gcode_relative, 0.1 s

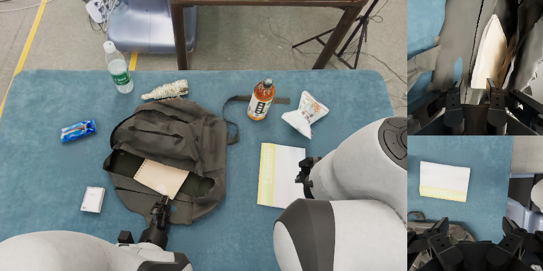R 328 -245 304, -2 -1 -100, -100 -1 2, 85. L 364 78 38, 83 -16 -53, 54 6 84, 37. Camera 243 -37 876, 39 0 -92, -1 -100 0

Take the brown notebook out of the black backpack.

T2 G91 G1 X3.8 Y-1.9 Z0.5
